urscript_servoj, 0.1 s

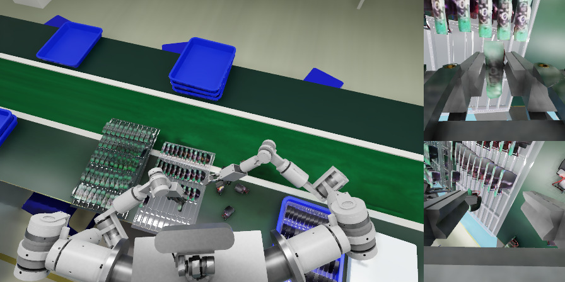R joints 132 -70 -121 -89 70 78 49, 347 -48 177, -4 64 -77, 6 -77 -64, 63. L joints 60 99 -49 -95 -26 106 -61, 296 115 99, -5 -19 -98, -16 -97 19, 22. Camera -84 -30 1399, 49 -2 -87, -5 -100 0
servoj([2.3037, -1.2169, -2.1184, -1.5474, 1.2253, 1.3562, 0.8637]) # right
rq_move(40) # right
servoj([1.0425, 1.7308, -0.8630, -1.6498, -0.4515, 1.8426, -1.0617]) # left
rq_move(178) # left

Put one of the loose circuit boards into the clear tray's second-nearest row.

rq_move(34) # right
servoj([1.0244, 1.7291, -0.8053, -1.6582, -0.4126, 1.9407, -1.0912]) # left
rq_move(197) # left
